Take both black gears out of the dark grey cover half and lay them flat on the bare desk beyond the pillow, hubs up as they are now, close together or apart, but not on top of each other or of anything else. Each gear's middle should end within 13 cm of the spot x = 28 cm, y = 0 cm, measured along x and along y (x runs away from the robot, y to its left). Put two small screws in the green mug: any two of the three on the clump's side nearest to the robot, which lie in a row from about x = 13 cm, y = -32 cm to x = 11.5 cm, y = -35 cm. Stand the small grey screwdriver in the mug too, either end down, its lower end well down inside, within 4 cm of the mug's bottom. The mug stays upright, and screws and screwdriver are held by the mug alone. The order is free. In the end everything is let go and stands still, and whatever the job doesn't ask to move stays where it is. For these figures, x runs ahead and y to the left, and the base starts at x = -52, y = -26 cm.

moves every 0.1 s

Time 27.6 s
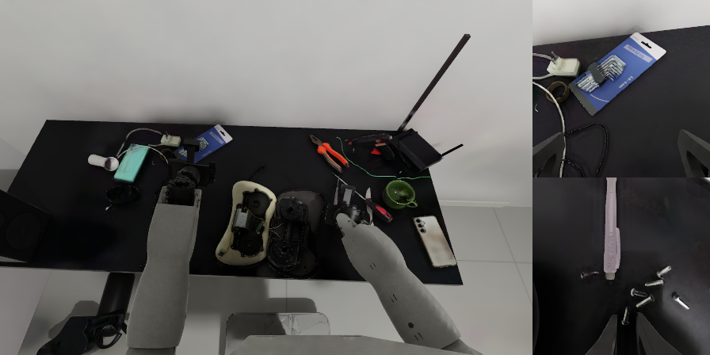C562 R565723329511591541597500475015e592649206 L445682359493561579599516497089e451650208 E500562

R499503500
R501502500
hold
R500500500
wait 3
R500499501
R501499502
R500499504
R501500504
R501501503
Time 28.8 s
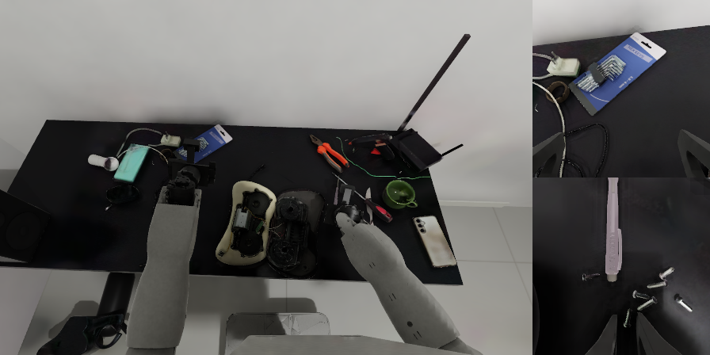C562 R565723329511591540597500475015e591649207 L445682359493561579599516497089e451650208 E500562

R501501502
hold
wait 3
R500501500500500500495
R500501500500500500495
R501501500500500500495
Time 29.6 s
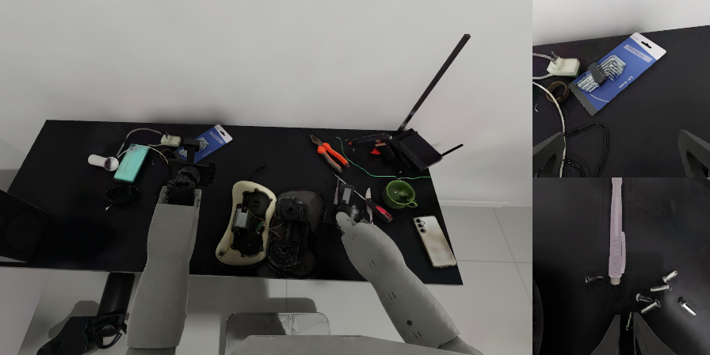C562 R564723330510591541597501475010e591649207 L445682359493561579599516497089e451650208 E500562

R501501500500500500495
R501501500500500499495
R502501499499500499495
R503501500
R501501499
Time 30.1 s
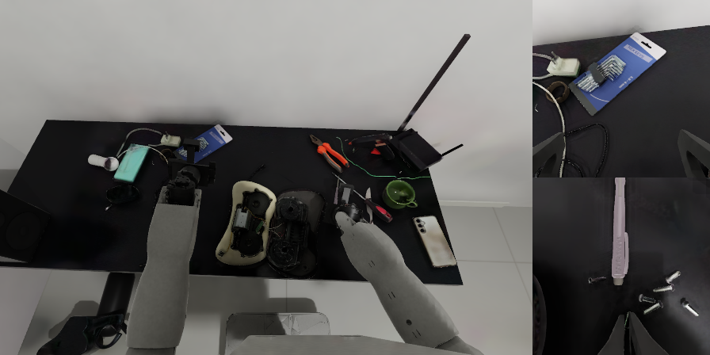C562 R564723330510591541597501476004e591649207 L445682359493561579599516497089e451650208 E500562

R501500499500500500508
R500501499
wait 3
R500499500
R500498500
R500497500
R500495500
R500494501
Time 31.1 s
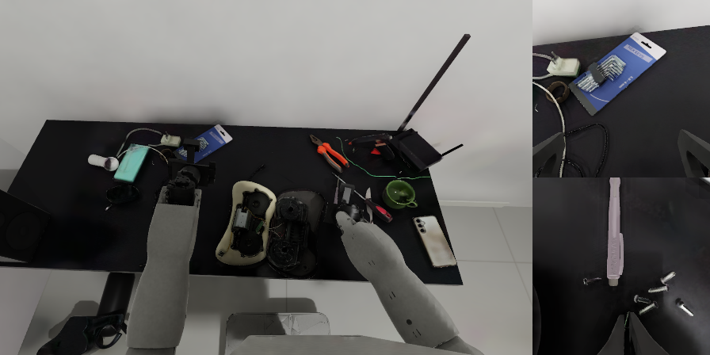C562 R565723330511591540597500475004e591649207 L445682359493561579599516497089e451650208 E500562

R498493501
R497494501
R497496500
R497498500
R497498500
R497497500
R498497500
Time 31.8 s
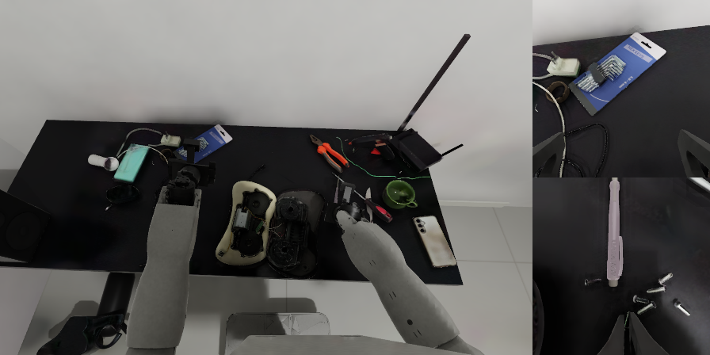C562 R565722330511591540597500475004e591649207 L445682359493561579599516497089e451650208 E500562

R498498500
hold
hold
R499495500501500500500
R499491500502499500500
R501481501505497499500
